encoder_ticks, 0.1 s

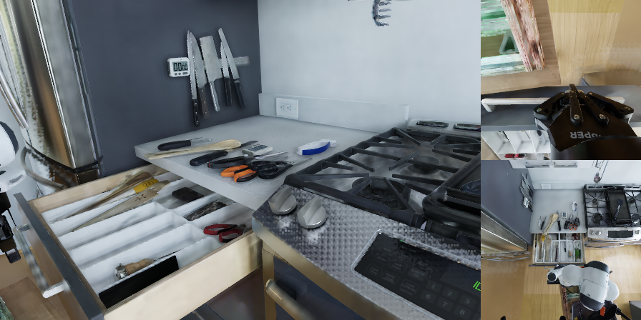R joints 37 6 26 -163 -44 167 110, 122 324 -93, 8 -1 -100, 8 100 -1, 0. Camera 48 -498 321, 66 67 -33, 69 -72 -7
2465,2114,2347,199,1551,3954,3297,0

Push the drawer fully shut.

2429,2126,2319,222,1545,3950,3230,0
